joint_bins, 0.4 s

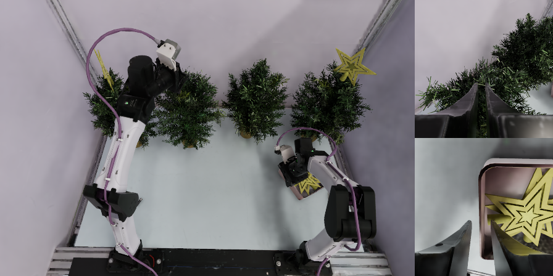R joints -1 98 62 -42 -7 -29, 309 -307 44, 20 12 -97, 48 -88 -1, 30. L joints -14 111 133 -30 21 3, 515 122 447, 81 -57 -13, -58 -82 0, 9. Camera -82 33 980, 55 2 -84, 2 -100 -1

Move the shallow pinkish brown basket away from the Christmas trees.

128 128 128 128 128 128 76 106 95 89 139 90 127 0
